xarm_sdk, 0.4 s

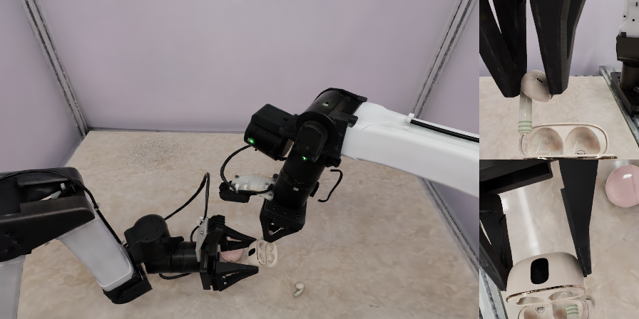R 187 -53 196, -9 27 -96, 97 -21 -15, 17. L 171 -17 140, 3 -100 4, -100 -3 1, 53. Camera -146 -6 657, 75 2 -66, 3 -100 0
right.set_servo_cartesian([186.9, -52.6, 196.0, -170.9, -13.8, 75.7])
right.set_gripper_position(165)
left.set_servo_cartesian([171.4, -17.5, 140.4, 12.7, -87.4, 79.2])
left.set_gripper_position(510)

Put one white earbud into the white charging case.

right.set_servo_cartesian([181.5, -55.2, 181.7, -170.2, -11.5, 75.5])
right.set_gripper_position(116)
left.set_servo_cartesian([171.3, -17.3, 140.5, 12.6, -87.4, 79.3])
left.set_gripper_position(409)
